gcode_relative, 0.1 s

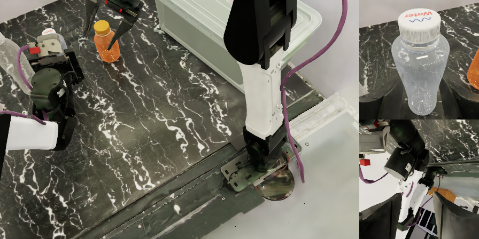R 328 -98 251, 4 57 -82, -68 -59 -44, 45. L 480 -13 81, 95 -30 0, -30 -95 -3, 46. Camera -116 -3 705, 40 -25 -88, -53 -85 0

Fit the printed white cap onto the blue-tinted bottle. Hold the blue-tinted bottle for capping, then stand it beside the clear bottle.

T1 G91 G1 X0.0 Y0.0 Z0.0 A0.0 B0.0 C0.0 S45.5
T2 G91 G1 X0.0 Y0.0 Z0.0 A0.1 B-0.1 C0.1 S35.7
